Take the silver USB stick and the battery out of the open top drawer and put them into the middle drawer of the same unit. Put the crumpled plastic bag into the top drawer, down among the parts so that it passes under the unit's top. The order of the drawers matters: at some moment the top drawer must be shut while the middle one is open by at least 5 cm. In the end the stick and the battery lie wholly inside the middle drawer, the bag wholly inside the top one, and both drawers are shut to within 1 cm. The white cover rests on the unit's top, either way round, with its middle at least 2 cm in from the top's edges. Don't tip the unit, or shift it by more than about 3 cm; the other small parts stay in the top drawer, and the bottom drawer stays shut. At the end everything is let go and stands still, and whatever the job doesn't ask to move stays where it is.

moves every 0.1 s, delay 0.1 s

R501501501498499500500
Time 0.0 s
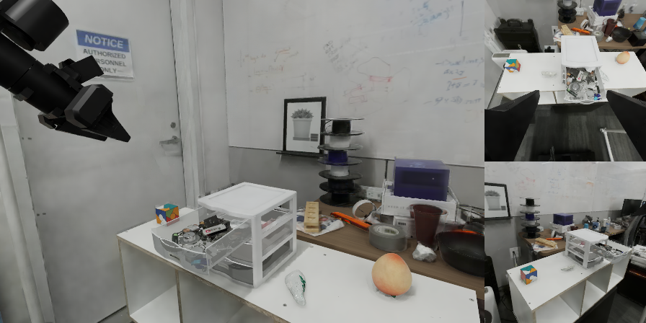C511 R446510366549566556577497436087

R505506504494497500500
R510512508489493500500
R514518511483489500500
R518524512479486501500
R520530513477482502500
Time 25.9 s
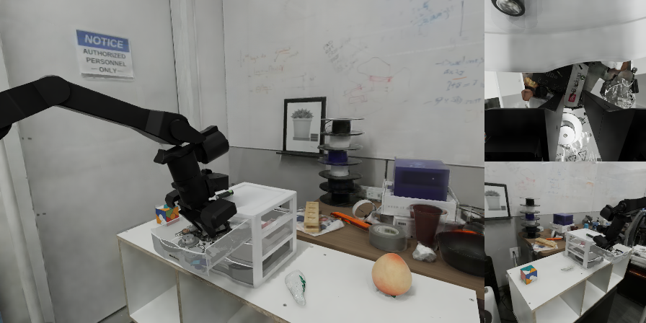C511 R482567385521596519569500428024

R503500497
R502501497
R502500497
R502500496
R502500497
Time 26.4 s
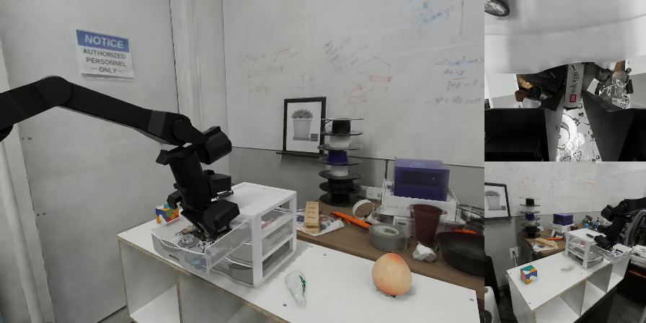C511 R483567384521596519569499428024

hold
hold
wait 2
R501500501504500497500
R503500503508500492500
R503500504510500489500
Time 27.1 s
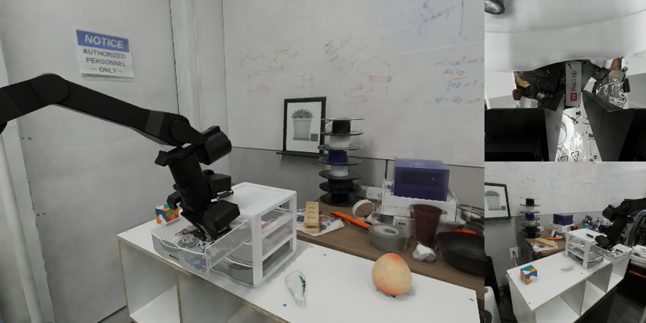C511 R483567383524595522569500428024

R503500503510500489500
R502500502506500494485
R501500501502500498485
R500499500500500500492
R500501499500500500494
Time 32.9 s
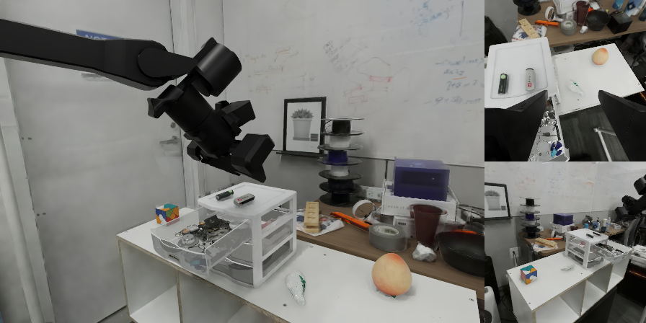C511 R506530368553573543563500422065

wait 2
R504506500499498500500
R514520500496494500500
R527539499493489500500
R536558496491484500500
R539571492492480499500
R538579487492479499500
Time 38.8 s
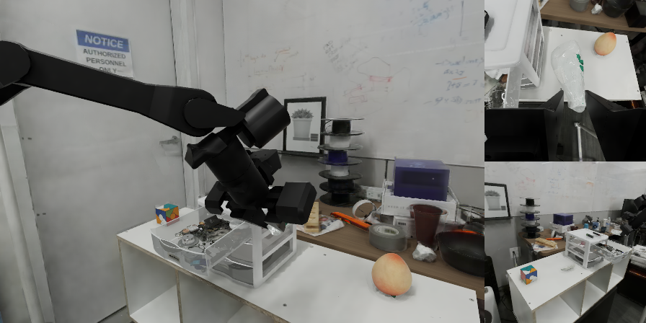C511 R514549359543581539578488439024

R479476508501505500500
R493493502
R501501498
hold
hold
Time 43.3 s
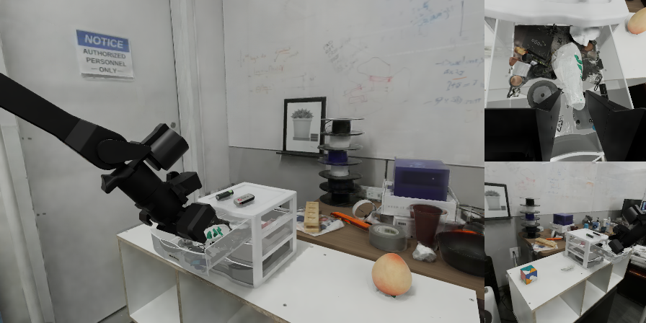C511 R478561371547581535572488432031

R470462479
R480477486
R494493495
hold
hold
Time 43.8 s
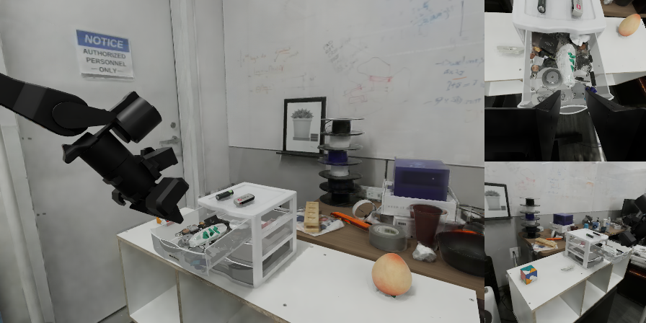C511 R470549366547581536572488432031

hold
R496503495506503501475
R493504492512505503475
R494504493510504503489
R494503494510504502506
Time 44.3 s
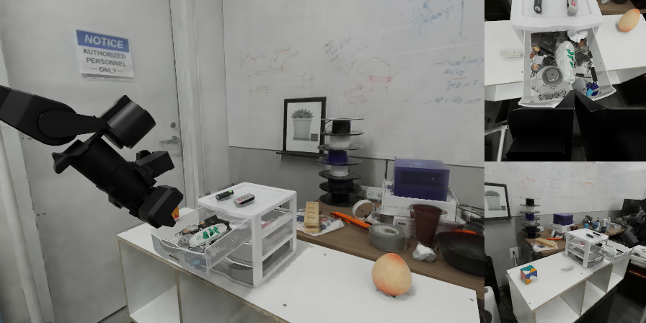C511 R468551363547578542569498427000

R492505493513506502506
R495504494510505502500
R494503494510504502500
R492503493512505503500
R494504493510504503500
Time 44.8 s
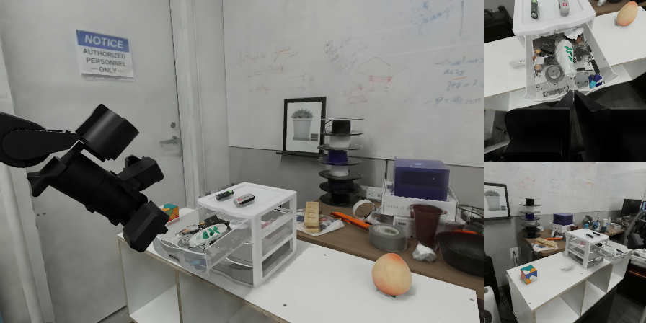C511 R465552360549572550563512423002

R495503494511504502500
R493504493514505502500
R493507492516507504500
R494507494516507504500
R496507496516507504500
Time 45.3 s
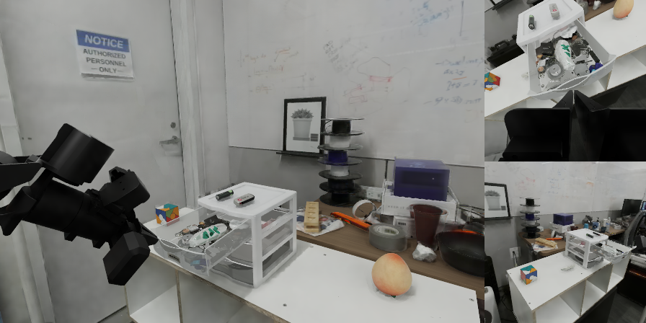C511 R462555357551561561553533422002

R498508498516507504500
R500508500516507503500
R500509500516507503500
R503509504515507503500
R506508507514506504500
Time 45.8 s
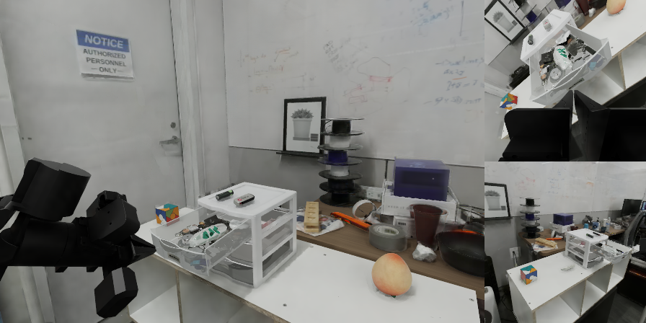C511 R461559356556546569541557429002

R508504511508503502500
R509500511503501500500
R508498512
R509497512
R510498512
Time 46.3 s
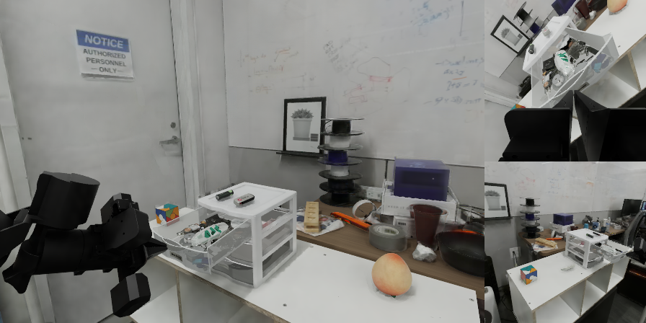C511 R466560362558540571537565433002

R509498511
R509498511
R509498512
R510498512
R509499512
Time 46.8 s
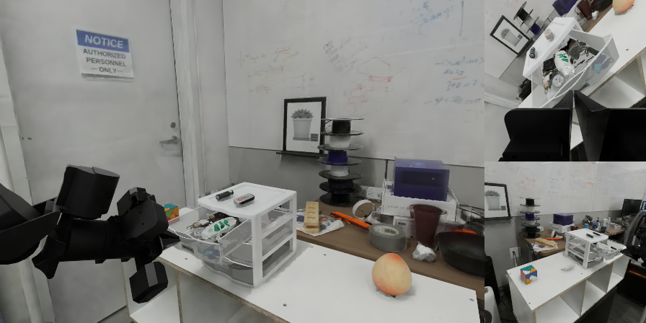C511 R470559367558540571537565433002

R508499510
R508498510
R508498511
R509499512
R510498511
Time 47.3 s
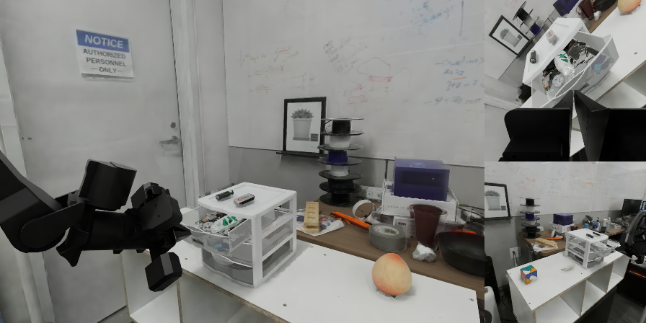C511 R474559373558540571537565433002

R510498511
R509499512
R508499511
R508499510
R508499510
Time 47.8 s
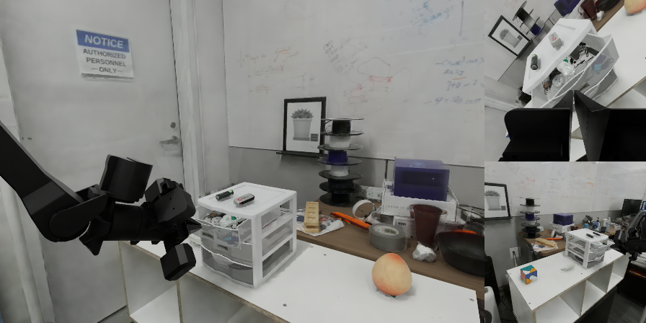C511 R478558379557540571537564433002

R509498510
R508499509
R507499509
R506500507
R505499507
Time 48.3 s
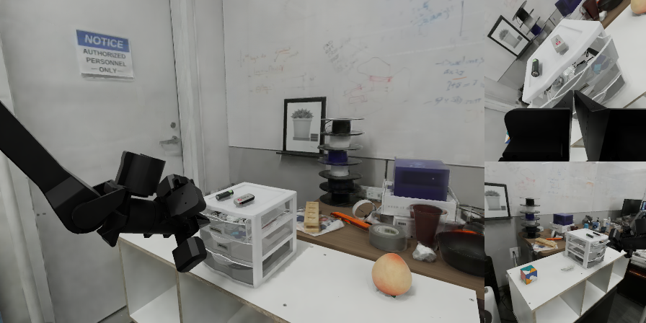C511 R482558383557540571537564433002

R505499506
R504499506
R504499505
R503500503
R502500503
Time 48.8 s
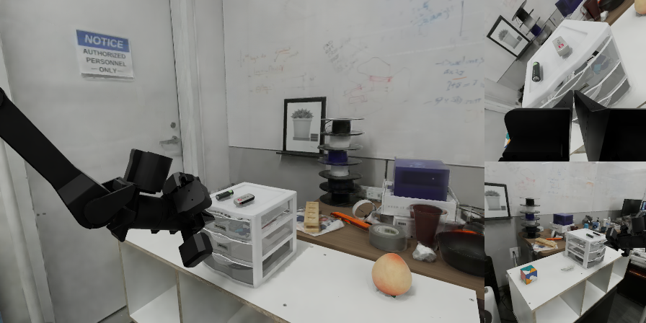C511 R484557386557540571537564433002

R502500503
R497495496500500501525
R492491489500500501525
R493493492500500500513
R498498497
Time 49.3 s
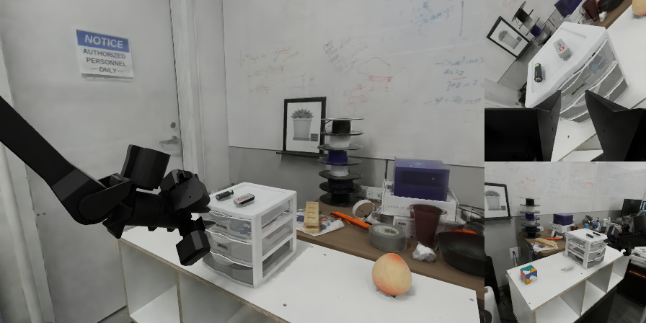C511 R483555384558541571536565433029

hold
hold
R499505501505502505500
R499511501511505510500
R500514500514506512500
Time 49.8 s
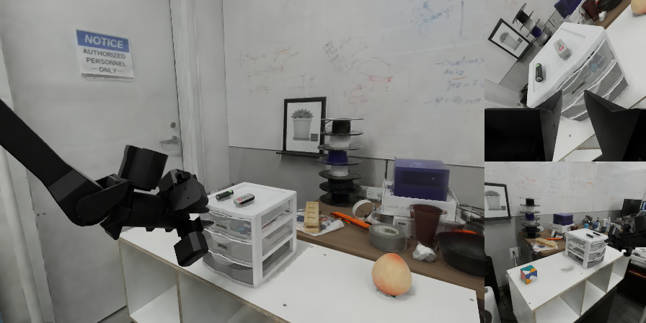C511 R483556384558540571533569435028

R501514500514506512500
R501514500514506512500
R500513500514506512500
R500513500513506512500
R500513501513506512500
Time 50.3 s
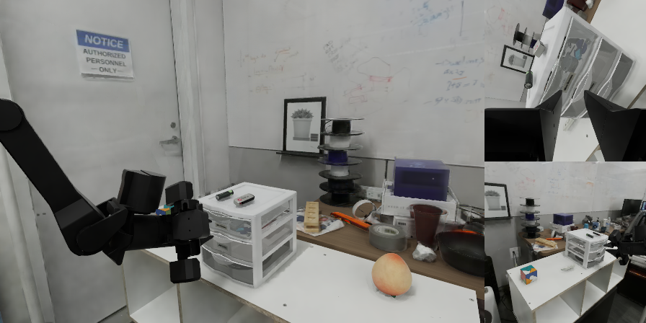C511 R483564384558534574507588454028

R500514501514506512500
R500514500514506512500
R502512501513506512500
R503511503513506511500
R506506508508503506500
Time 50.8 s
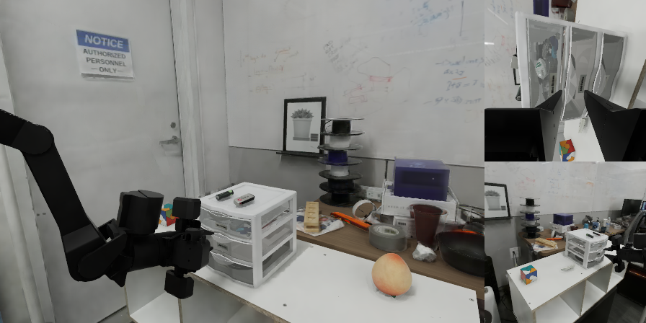C511 R483570384560529575486595474028

R509503510502501502500
R509500510
R506500507
R504500505
R502500502500500500481
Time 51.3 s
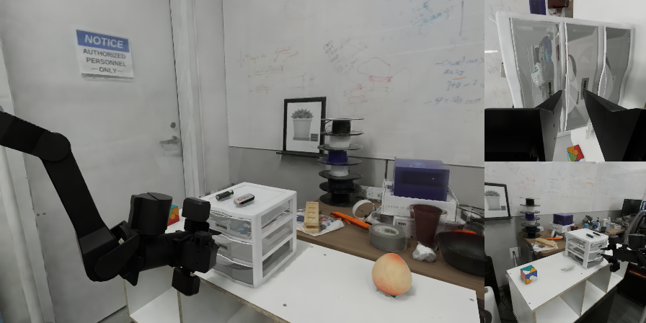C511 R487571388560528575482596478028

R500501500500500500481
R500501500500500500494
hold
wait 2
R496501495
R492501491
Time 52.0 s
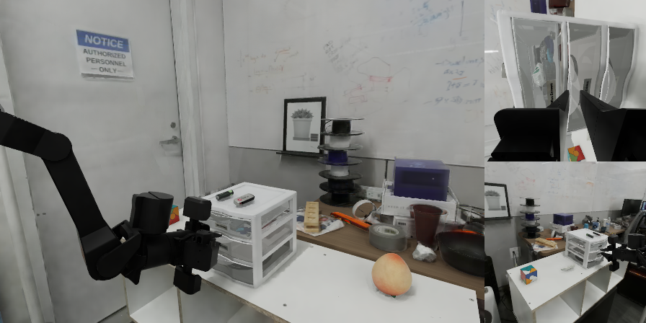C511 R487571389560528575483596479011

R490501488
R490501488
R492502490
R492502491
R491501490
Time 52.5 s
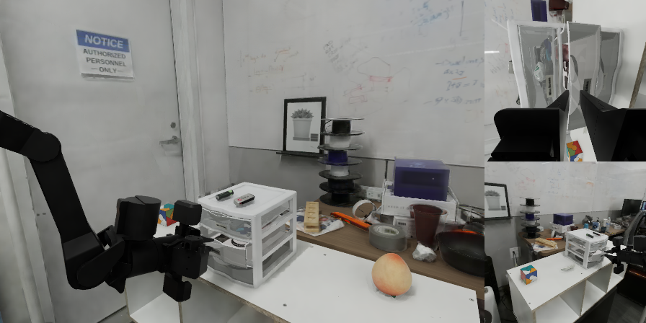C511 R482571383561527575483596479011

R489501488
R490501488
R490501488
R490501489
R490501488
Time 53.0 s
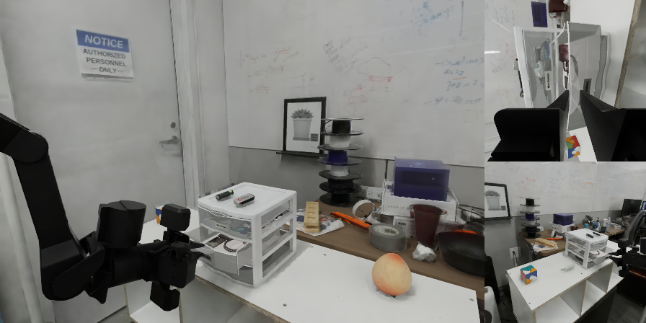C511 R478571378561527575483596479011

R493502492
R493502492
R491501490
R489502488
R490501488
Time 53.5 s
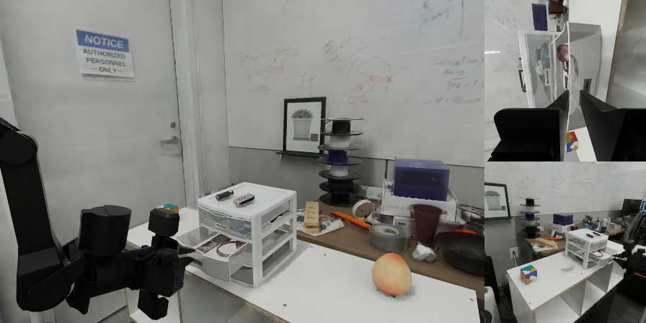C511 R474571373561527575483596479011

R490501488
R490501488
R490501488
R492501492
R497501497500500500517
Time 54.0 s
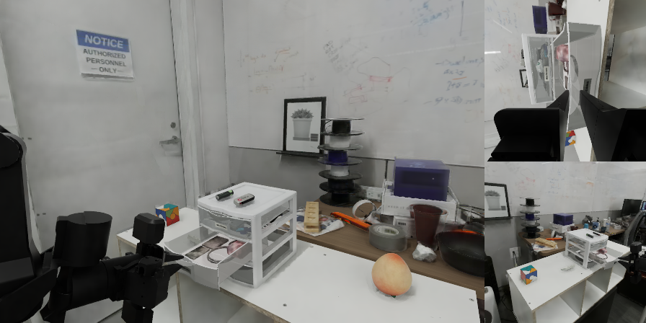C511 R470571367561527575483596479011

R499501500500500500517
R499502499500500501511
hold
hold
hold
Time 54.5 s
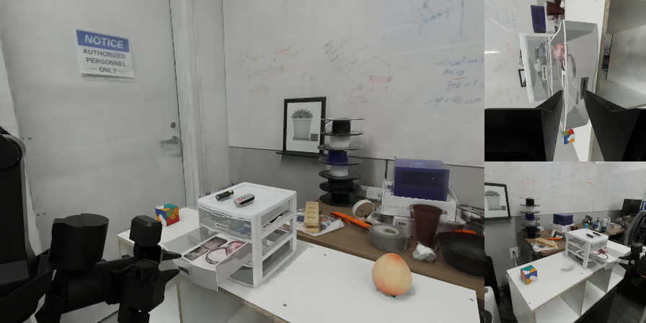C511 R469571366560528575482596479027

hold
R497497496498499499500
R493495492497499498500
R491494490496499497500
R495496492497499498500
R498491497493497495500
R500486499488495491500
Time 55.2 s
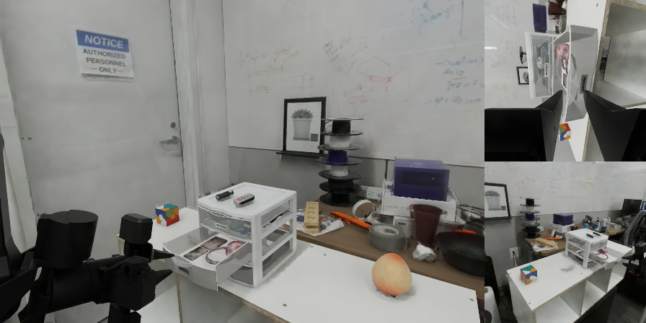C511 R466569363560529574486595473027

R501486502484494489500
R504488503484494489500
R506489505484494490500
R507490507484493490500
R507491508484493490500
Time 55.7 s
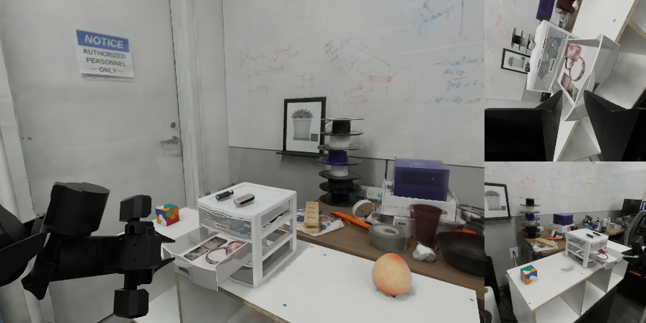C511 R468563365557540572508584447027

R508491508484493490500
R509491508484493490500
R509491507484493490500
R505494504490496494500
R501498501497499498500
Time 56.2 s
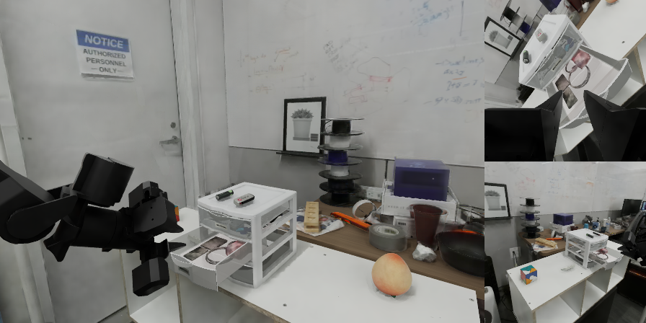C511 R472559368556549567528564429027

hold
hold
hold
hold
R507494506494496498500
R513489512488492496500
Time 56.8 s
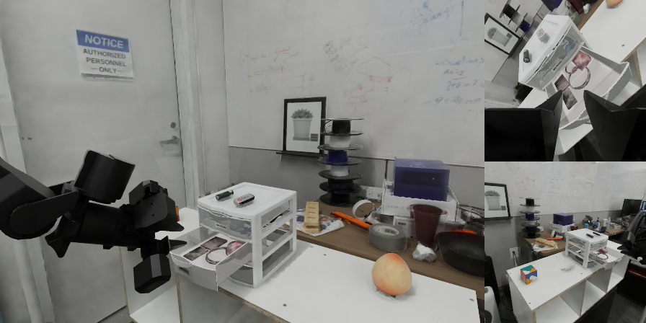C511 R472558369556549567528565429027

R517484515486490495500
R517486515485490496500
R517486515485490496500
R516486515485489495500
R516485515485490495500
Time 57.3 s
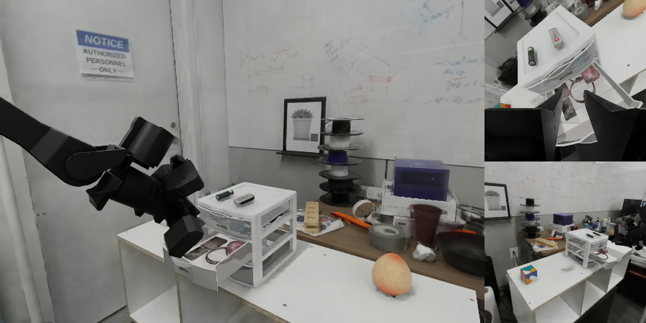C511 R480552376548561562545544422027

R516486515485490496500
R517486515485490496500
R517485514485489495500
R516486514485489495500
R516486515485490496500
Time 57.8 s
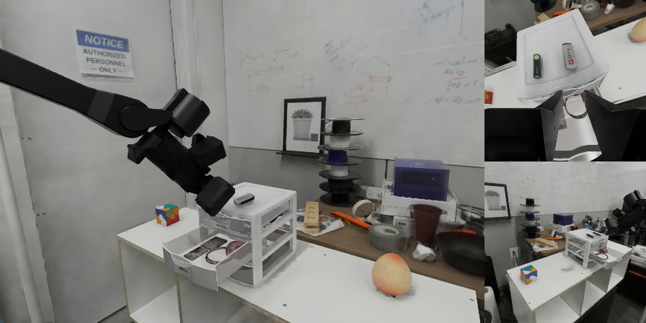C511 R489545384543573553562519424027

R517486515485490496500
R517485514485490496500
R510490508491494497500
R503497502496498499500
hold
